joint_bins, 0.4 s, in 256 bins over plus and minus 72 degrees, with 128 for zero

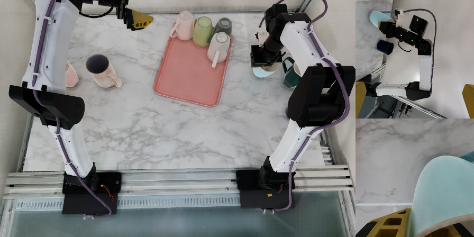R joints 1 117 98 -65 0 -1, 415 -306 88, 10 1 -100, 0 -100 -1, 7. L joints -11 121 141 -65 63 -60, 428 58 377, 11 -94 -32, 26 -28 92, 93. Camera -34 7 810, 32 -1 -95, -2 -100 0

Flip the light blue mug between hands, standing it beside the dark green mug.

128 128 128 129 128 128 0 128 128 128 128 128 128 254
